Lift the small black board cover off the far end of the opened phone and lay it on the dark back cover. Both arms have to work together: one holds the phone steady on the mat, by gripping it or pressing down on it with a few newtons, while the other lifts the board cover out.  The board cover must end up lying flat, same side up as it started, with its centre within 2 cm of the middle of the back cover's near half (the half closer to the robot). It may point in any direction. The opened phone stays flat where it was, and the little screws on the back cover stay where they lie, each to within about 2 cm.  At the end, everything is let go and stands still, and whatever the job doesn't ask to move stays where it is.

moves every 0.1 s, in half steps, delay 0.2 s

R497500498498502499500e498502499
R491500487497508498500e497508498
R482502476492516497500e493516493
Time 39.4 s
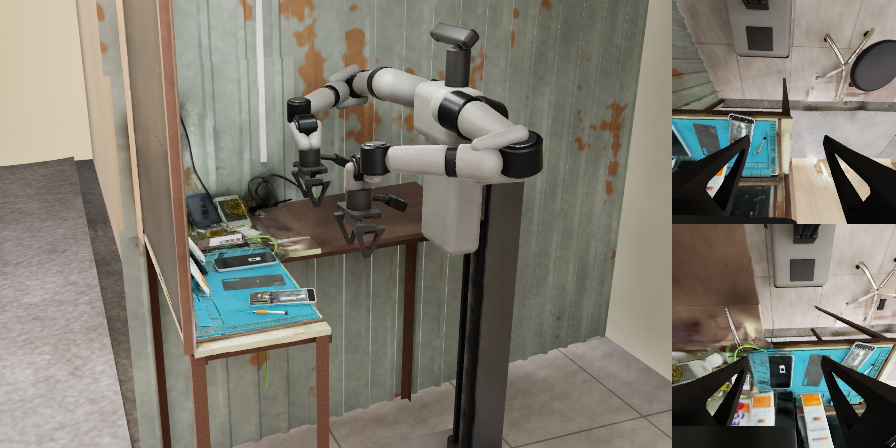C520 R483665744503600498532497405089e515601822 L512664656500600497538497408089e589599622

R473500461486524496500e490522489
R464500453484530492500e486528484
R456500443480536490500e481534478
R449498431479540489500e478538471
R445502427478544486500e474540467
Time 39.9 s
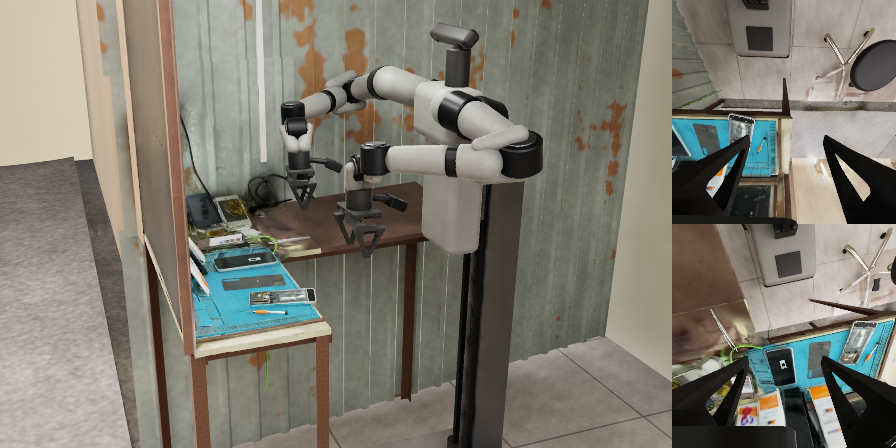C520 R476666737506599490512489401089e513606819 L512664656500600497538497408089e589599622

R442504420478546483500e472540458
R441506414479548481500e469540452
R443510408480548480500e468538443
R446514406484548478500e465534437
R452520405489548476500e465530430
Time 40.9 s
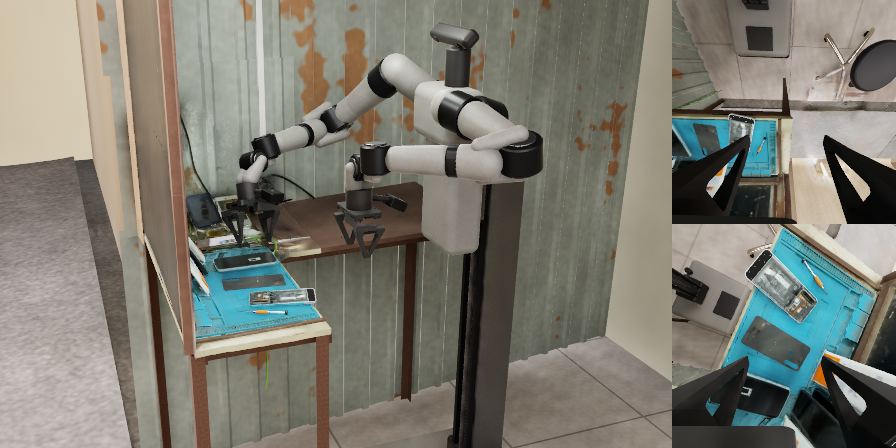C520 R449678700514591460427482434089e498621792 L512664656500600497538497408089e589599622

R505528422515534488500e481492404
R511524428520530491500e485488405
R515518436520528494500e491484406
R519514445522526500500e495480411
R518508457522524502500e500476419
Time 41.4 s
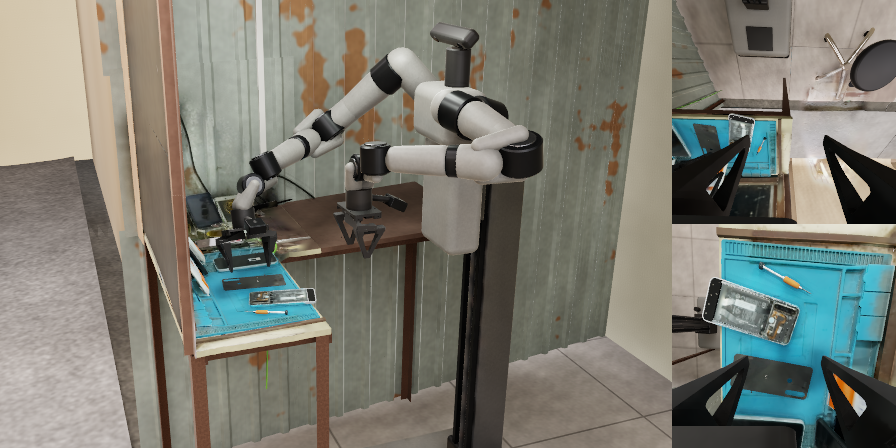C520 R448688684513594470408501462089e493621770 L512664656500600497538497408089e589599622

R517502466523520505500e504476424
R516496472521518509500e507476433
R514494478518516509500e509478442
R513492484516514508500e508480451
R509490489513510506500e509484460
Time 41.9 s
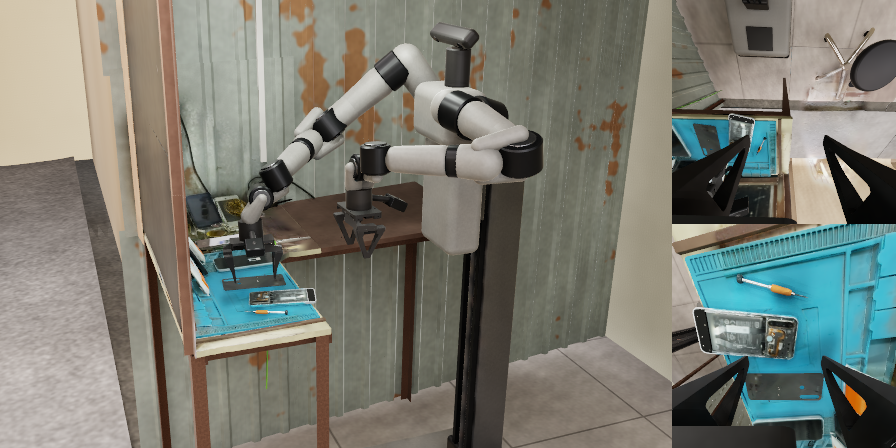C520 R452692677506599488402503483089e494616752 L512664656500600497538497408089e589599622

R508490488508506505500e507488471
R505492492505504503500e505492482
R503496495e502496489
R502498497
R502498497
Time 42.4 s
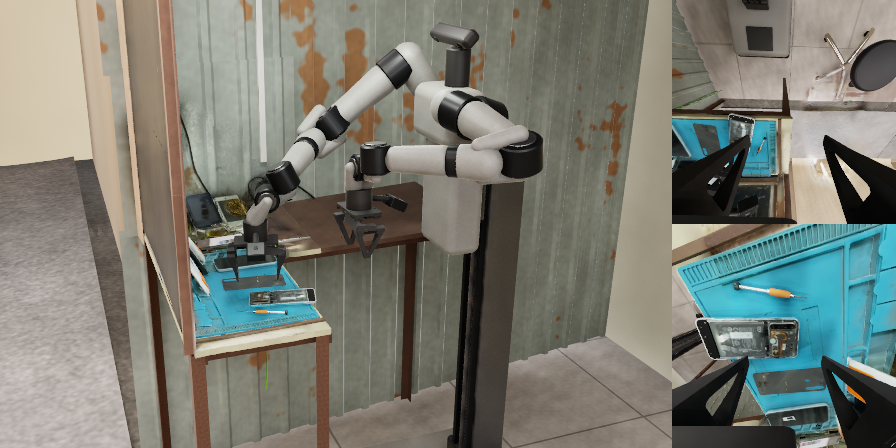C520 R453691676501600496400501490089e495613744 L512664656500600497538497408089e589599622

R502498497
R503498495
R502498497
hold
hold
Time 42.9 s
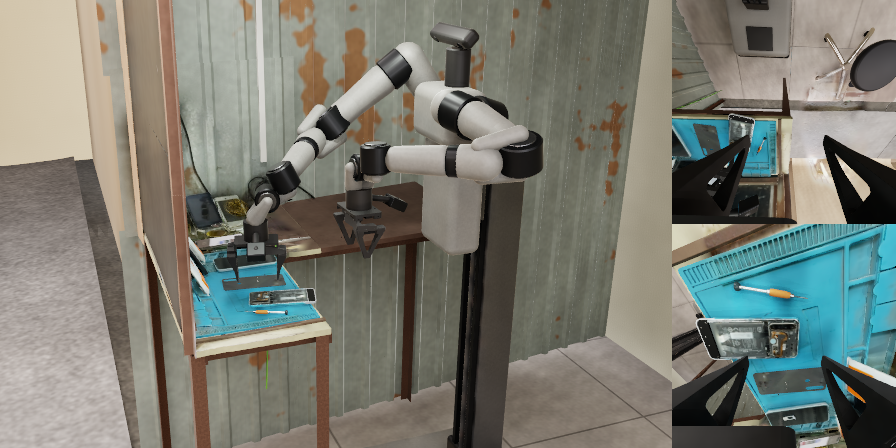C520 R454690676501600497400501490089e495613744 L512664656500600497538497408089e589599622

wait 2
L497502501e500502500
L490510501501500503500e497508501
L478520500500498507500e493514500
L470532502499496509500e489522502
L462538507500498512500e483528504
L453542510499500516500e481532504
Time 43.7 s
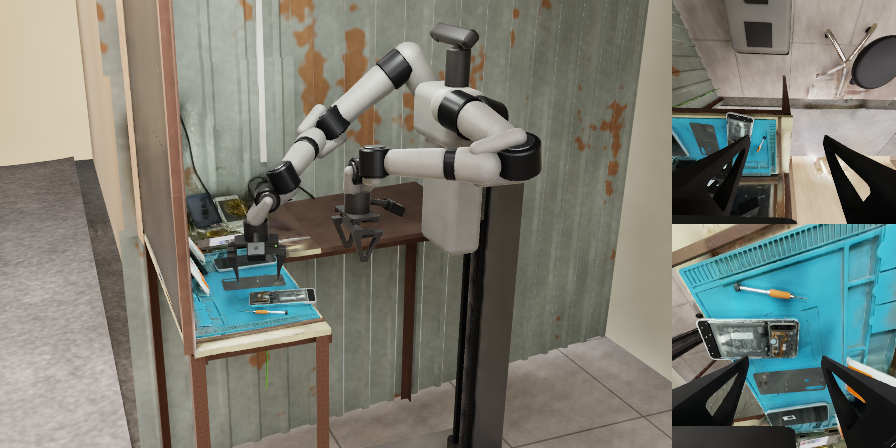C520 R454690676501600497400501490089e495613744 L510667655498600496539497408089e587601622

L450546515498500518500e477534506
L447550523498504518500e471536508
L444550531497508519500e467536510
L443546537496510521500e466536512
L443540544496514521500e465532513
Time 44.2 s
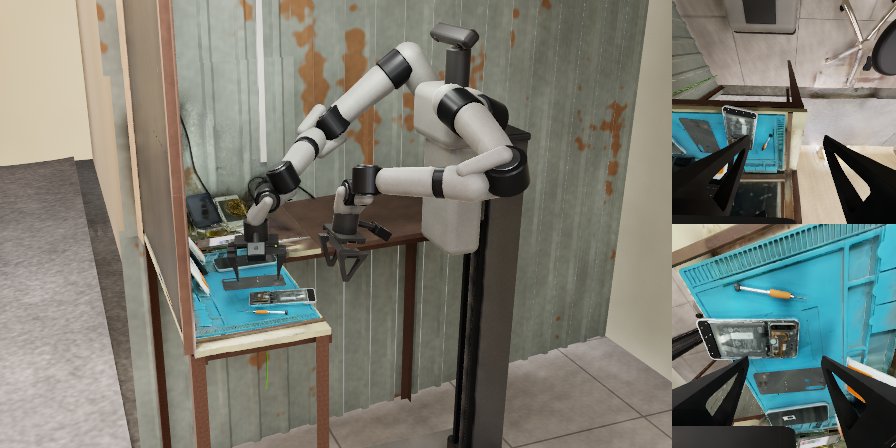C520 R454690676501600497400501490089e495613744 L499680659485599493537499407089e582609624

L447538549496516521500e464530515
L450532551496518521500e466526516
L458526551497520519500e469522515
L462520547495518518500e472518513
L468514542496516517500e475514513
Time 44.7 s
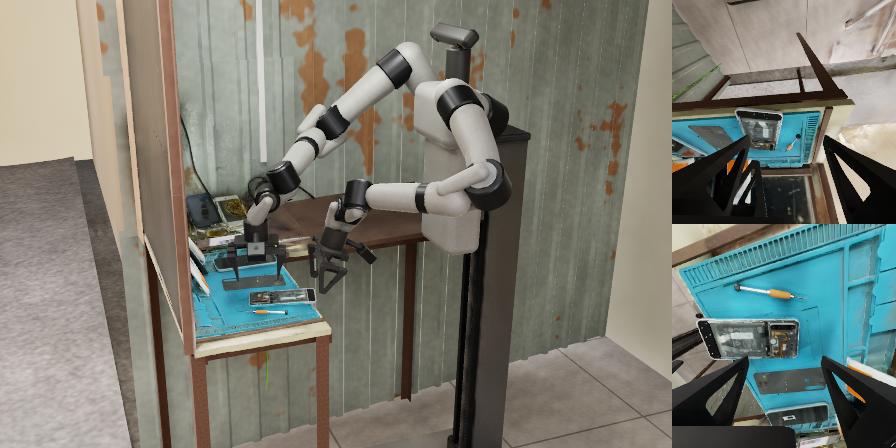C520 R454690676501600497400501490089e495613744 L488691670467594492523500403089e574617627

L477508535500512512500e482510510
L484502518498506506500e487504506
L490500508e493502503
L493498503
L496500500
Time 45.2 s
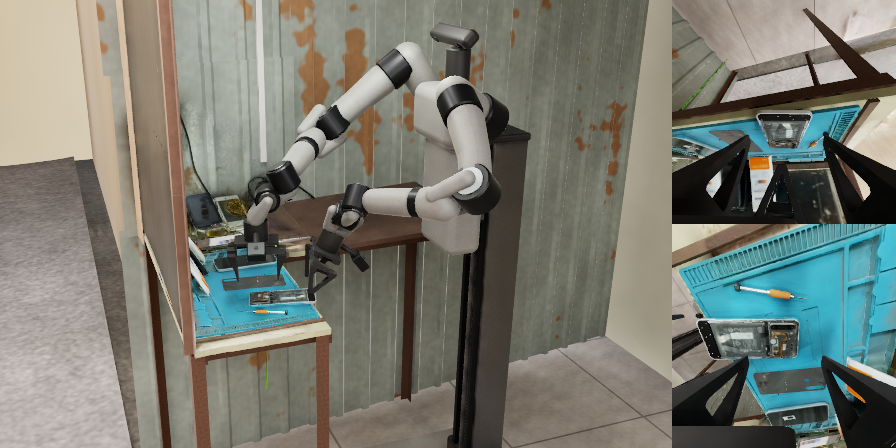C520 R454690676501600497400501490089e495613744 L483694678458591494512500401089e569619629

hold
hold
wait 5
R500510500500500500495 L500504500500502500500
R500520500500500500495 L499508502
R501526498500500500492 L500510504501504498500
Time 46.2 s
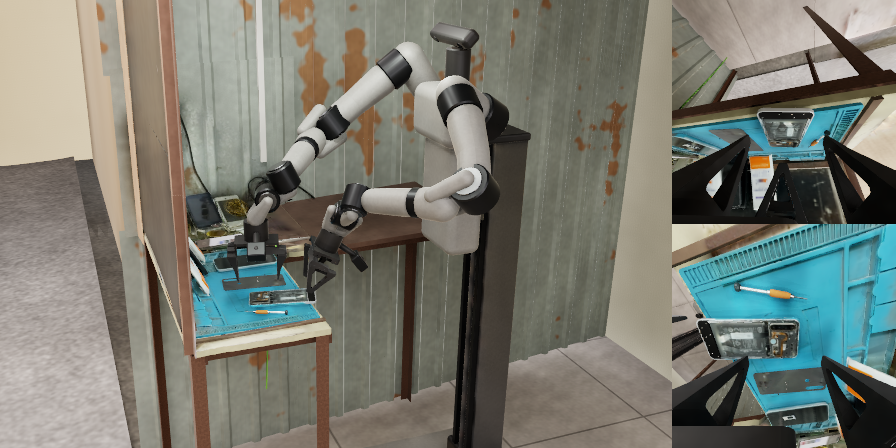C520 R453690676501600497400501490088e495613743 L482694678457590494512499401089e569620630

R502518497498500499492 L501506506
R505518496498500499492 L502508504
R500518496497500501492 L502512504
R502522497498500499492 L503514502
R501520498498500499493 L507514504502504497500
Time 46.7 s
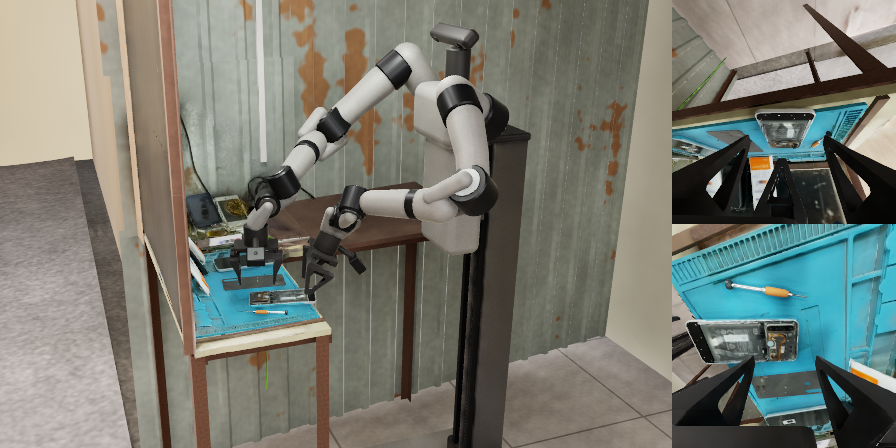C520 R453694676500600498400499491073e496614743 L481695678457590494512499401089e568620630

R502512497 L507512504
R503512495 L505512503
R500514496 L504512505
R503516495 L506514506
R502514497 L506512506
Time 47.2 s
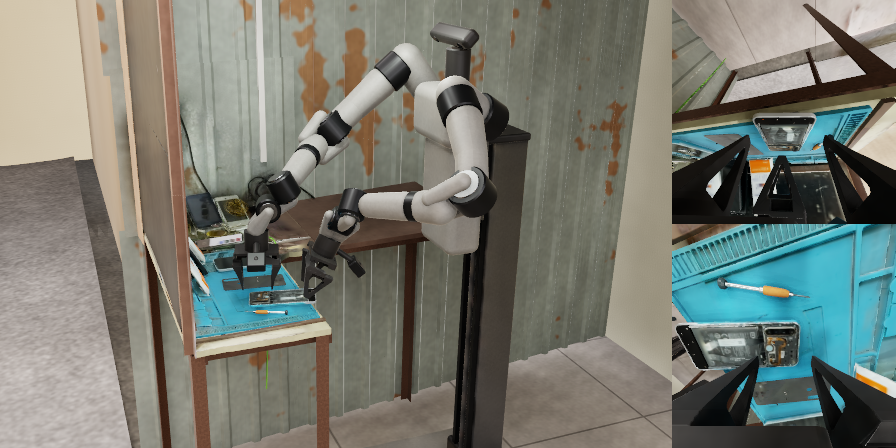C520 R453697676499600497400499491064e496616742 L481697678457590495511499401089e568621631

R502514497 L507512504
R500512496 L507514504
R502512497 L507514504
R502512497 L506512506
R502512497 L506512506
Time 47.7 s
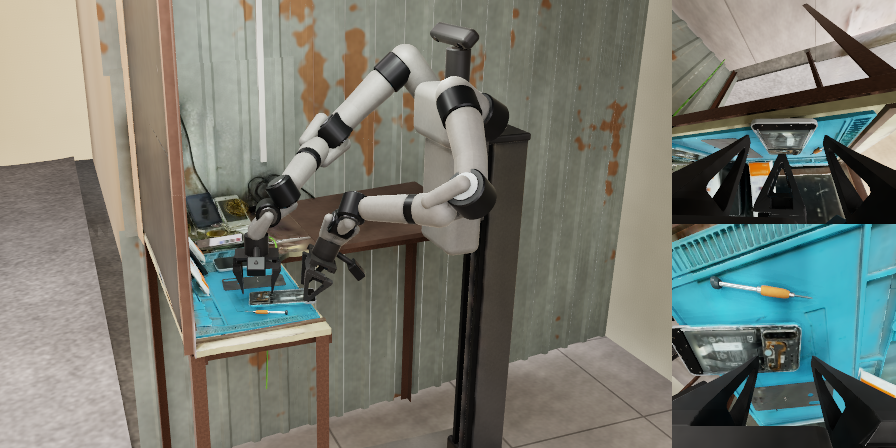C520 R453699676499600497400499491064e497617742 L481700678457590495510499401089e568622631

R502512497 L505512503
R500510496 L507510504
R500508496 L504506505501502498495
R502508497 L504504505501502498495
R502508497 L504504505501500498492
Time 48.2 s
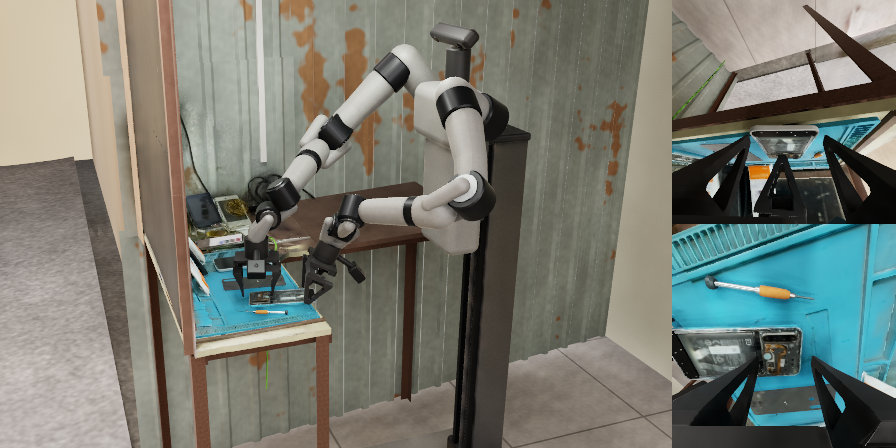C520 R453701676499600497400499491064e497618741 L481701678458590495510499401088e568623631

R502508497 L505504503501500498492
R502506497498500499495 L507504504501502498492
R502506497498500499495 L505504503501500498492
R502506497499500497492 L504504500500500500492
R501504498498500499494 L504502500500500500495
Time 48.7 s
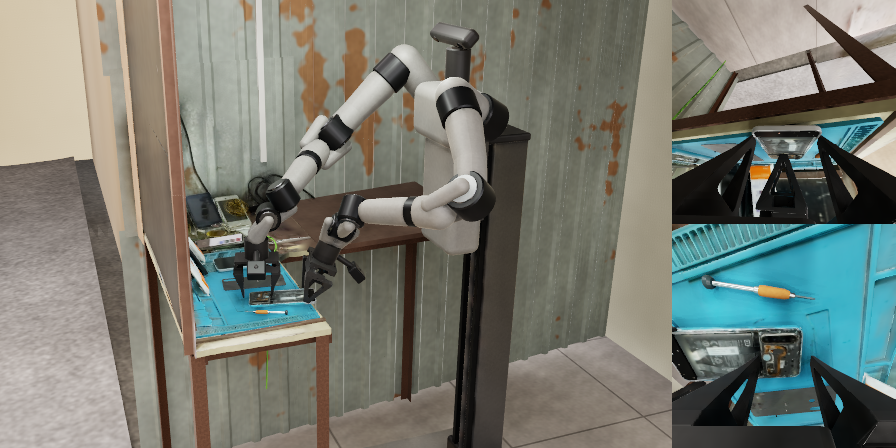C520 R453702676499600497400499491061e498618741 L481701678458590495510499401076e567624632

R501504498500500500493 L504502500500500500495
R501506498 L504504500501500498506
R502504501500500500492 L504504500
R502504501498500499492 L503502502
R502504501500500500492 L503502502
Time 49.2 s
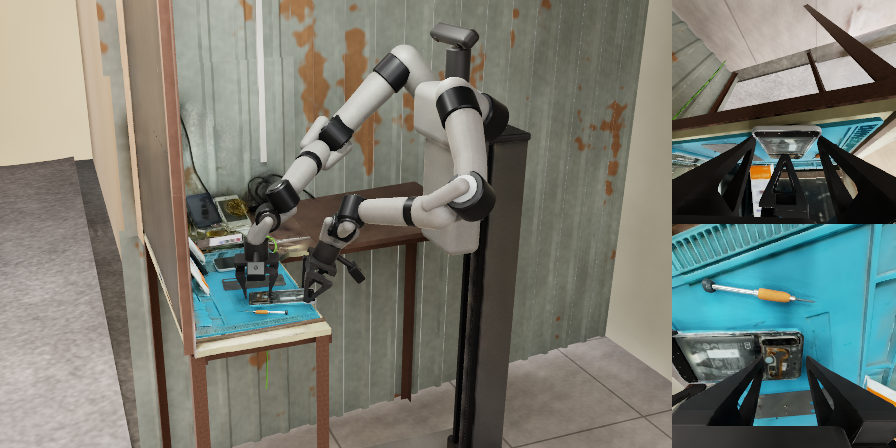C520 R453702676500600497400500492050e498619740 L481701678458590495510499400075e567624632

R502504501501500498492
R503504499500498500495 L503502502
R501504503500500500495
R502502501498500499506
R501504503
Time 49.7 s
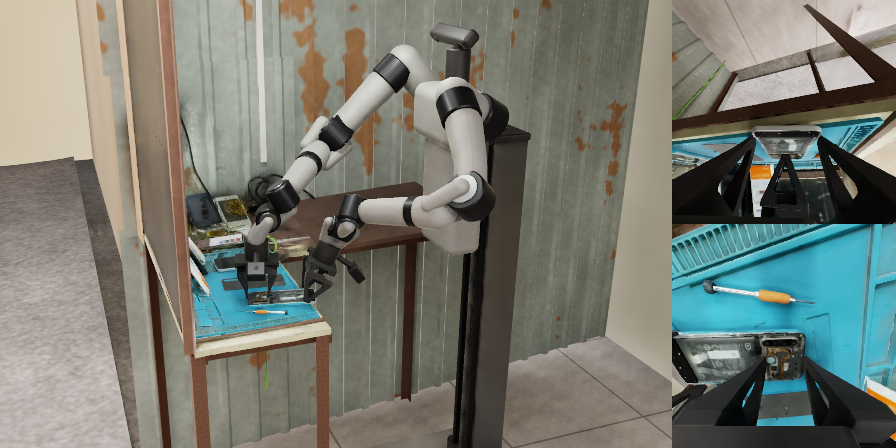C520 R453702675500600497400500492046e498619740 L481701678458590495510499400075e567624632

R501504503
R501504503
R502504501
R502504501
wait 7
R502494501
R503486499
R501476503
R500468500
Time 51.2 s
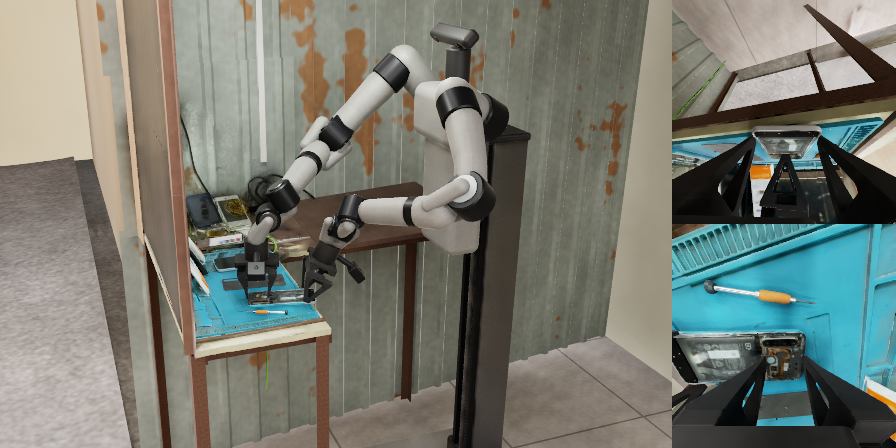C520 R453702675500600496400500491046e498619741 L481701678458590495510499400075e567624632

R494462501
R497468501
R501468503
R502466504
R498462503
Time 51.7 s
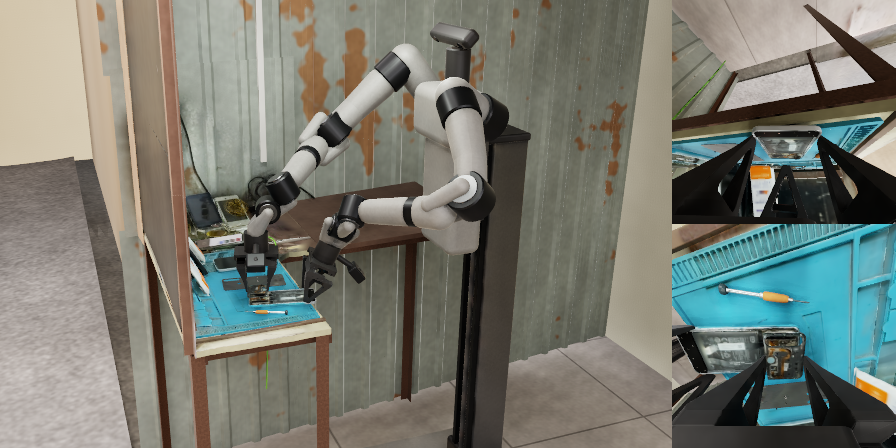C520 R453697675500600495400499491046e496616742 L481701678458590495510499400075e567624632

R497466501
R502478501 L502502501500500500515
R502488501 L503502499500500500515
R505492515503498499500 L500494500500500500510
R506494528 L496484495
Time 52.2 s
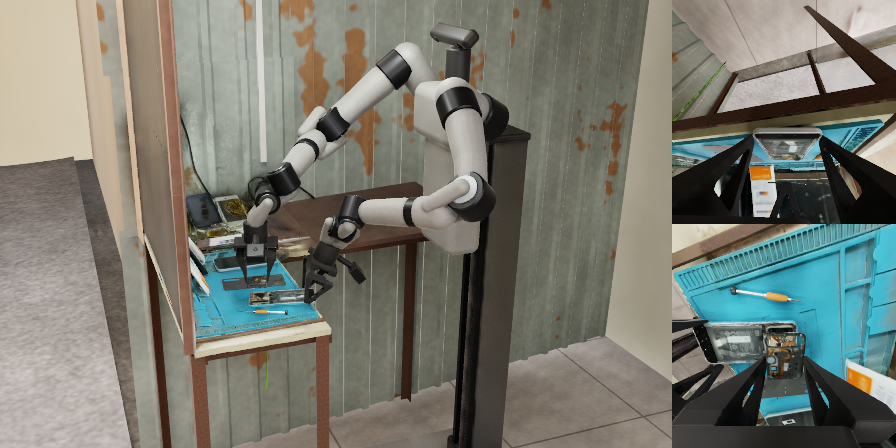C520 R453691675500600495400499491046e495614744 L482702679458591496510500400084e568624632

R506492535501498498500 L496480495
R501492536501498498500 L493474496
R502494534503498499500 L494472491
R503492533502496501500 L498470489
R505492532 L499470487
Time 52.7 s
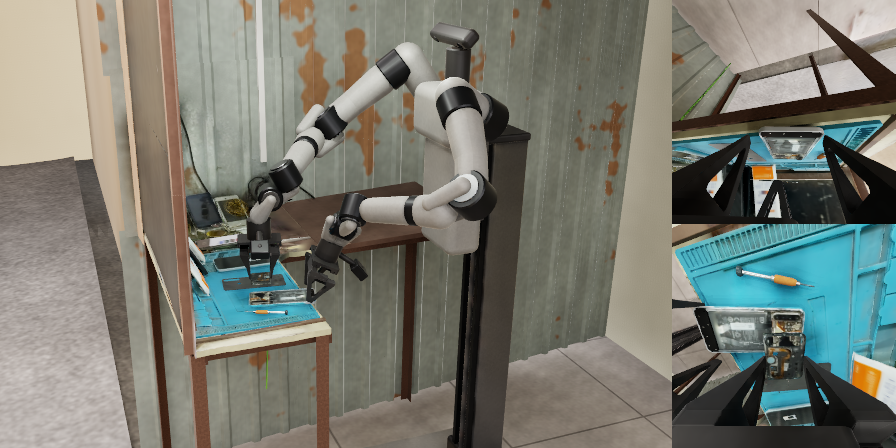C520 R455691681501600496401500488046e494614751 L483700680459591497509501400089e568623631

R503494533502498501500 L498470489
R502494534502498501500 L498476489
R503494533502496501500 L499482490
R503492533502496501500 L500484488
R502492530 L498482489
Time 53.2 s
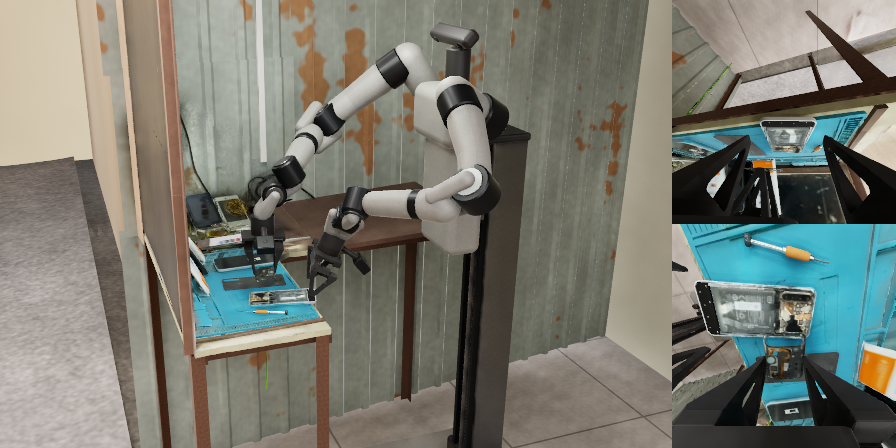C520 R456691687501600496401500485046e493614758 L484696679459591497509501400089e569620630

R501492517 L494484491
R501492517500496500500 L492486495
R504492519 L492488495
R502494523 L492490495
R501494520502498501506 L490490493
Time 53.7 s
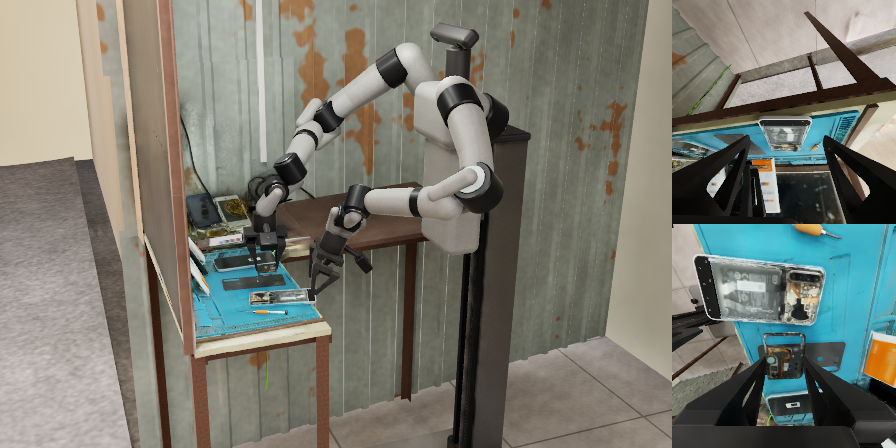C520 R457691693501600496402500482044e492613765 L485695678459591497509501400089e570618629

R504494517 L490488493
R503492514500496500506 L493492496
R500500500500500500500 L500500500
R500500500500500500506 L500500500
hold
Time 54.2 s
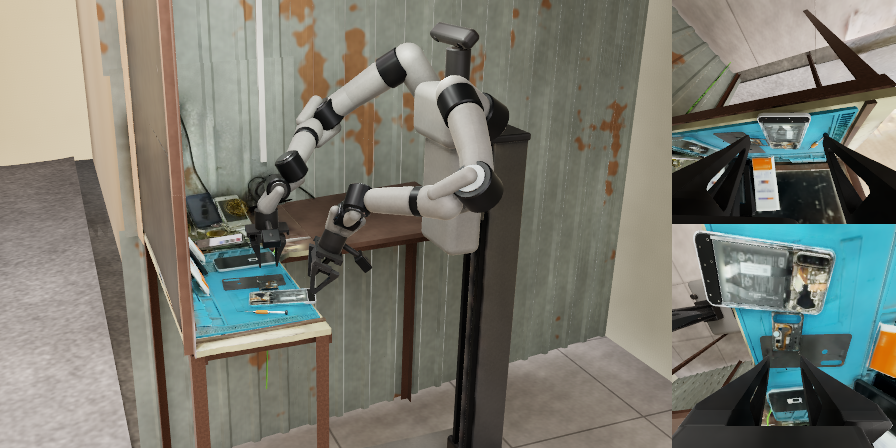C520 R458691698501600496402500480037e492612769 L485694678459591496509500400089e570618629

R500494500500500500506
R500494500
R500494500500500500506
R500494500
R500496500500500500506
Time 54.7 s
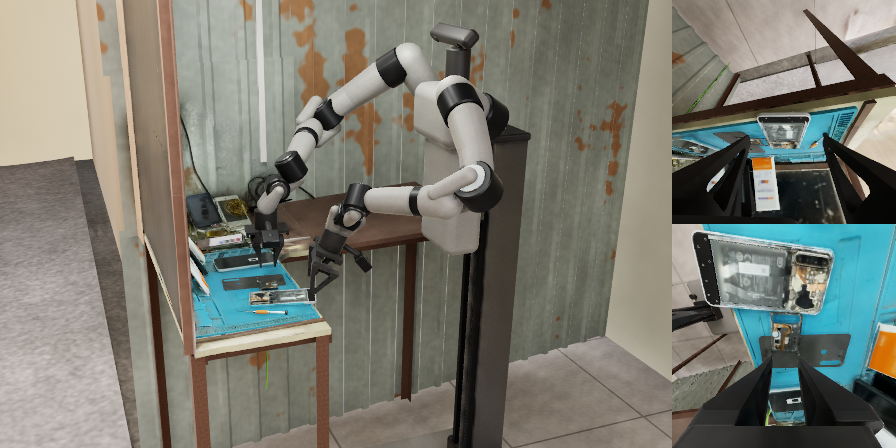C520 R457691697501600496402500480031e492612769 L485694678458591496509500400089e570618629

hold
R502498501500500500506
hold
R500498500500500500506
hold
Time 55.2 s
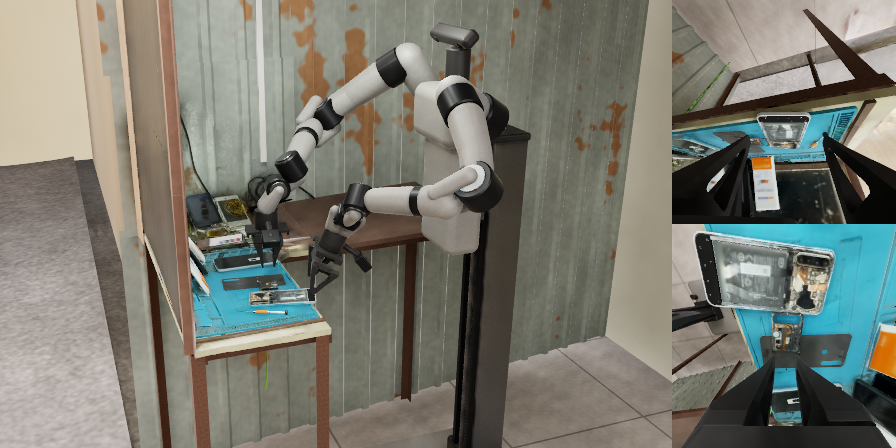C520 R458691697501600496402501480024e492612769 L485694678458591496509500400089e570618629

R500500500500500500506
hold
R499500502500500500506
hold
R499500502500500500506
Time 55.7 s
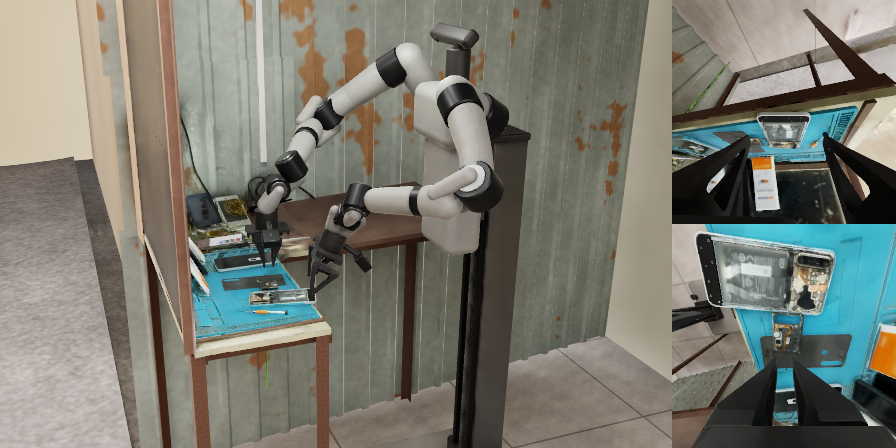C520 R458691697501600496402501480018e492612769 L485694678458591496509500400089e570618629

hold
R501500498500500500506
hold
R501500498500500500506
R499498497
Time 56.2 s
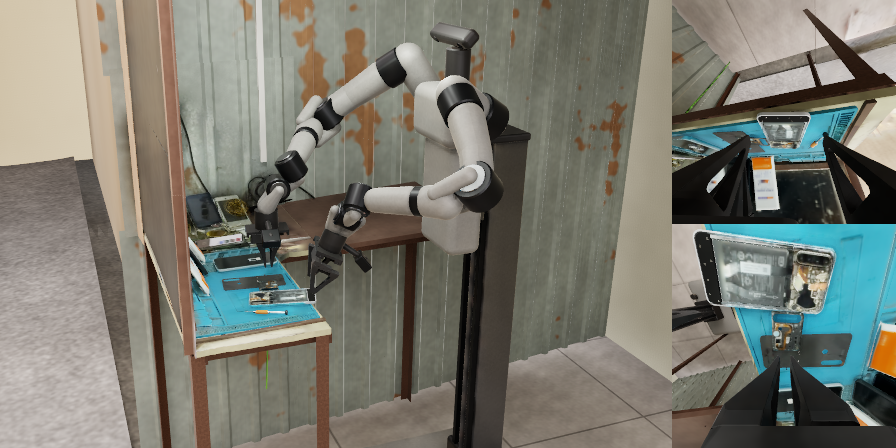C520 R458691698501600496402501481011e492612769 L485694678458591496509500400089e570618629

R501500498500500500506
R500500500
R500500500500500500506
hold
R499500502500500500506
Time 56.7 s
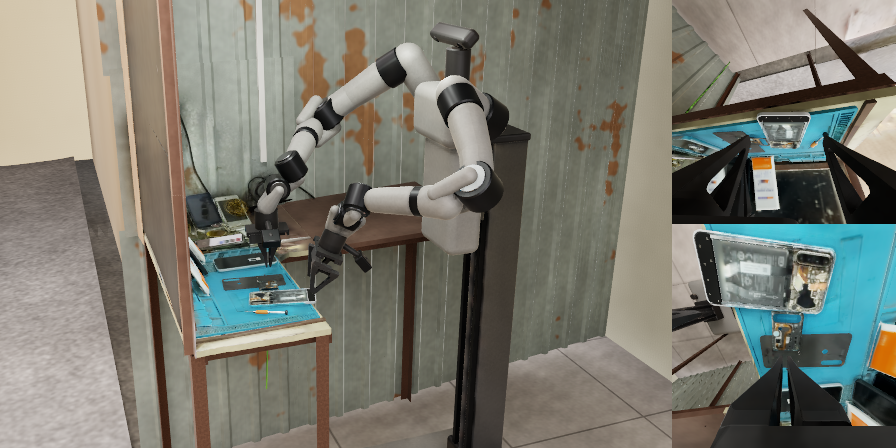C520 R458691698501600496402501481006e492612769 L485694678458591496509500400089e570618629

hold
R500500500500500500506
hold
hold
hold
